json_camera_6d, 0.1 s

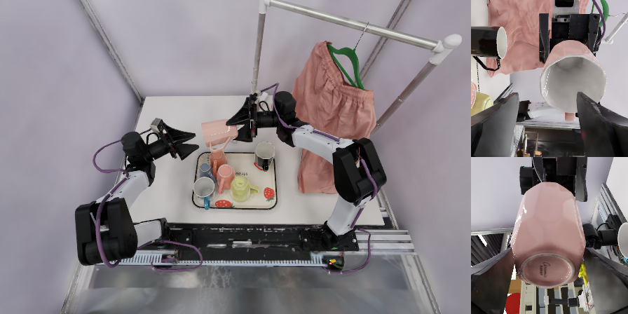R -15 -95 712, -100 4 8, 8 52 85, 75. L -149 -57 735, 83 -47 30, -1 -54 -84, 59. Camera 856, -3 -49 -87
{"right": {"position": [-0.015, -0.095, 0.712], "rotation": [0.009, -0.851, 0.525, 0.084, 0.523, 0.848], "gripper": 0.075}, "left": {"position": [-0.149, -0.057, 0.735], "rotation": [-0.557, -0.693, 0.458, -0.011, -0.545, -0.839], "gripper": 0.059}}

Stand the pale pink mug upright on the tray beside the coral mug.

{"right": {"position": [-0.022, -0.105, 0.707], "rotation": [0.008, -0.859, 0.511, 0.039, 0.511, 0.859], "gripper": 0.034}, "left": {"position": [-0.154, -0.059, 0.726], "rotation": [-0.544, -0.715, 0.440, -0.029, -0.508, -0.861], "gripper": 0.060}}
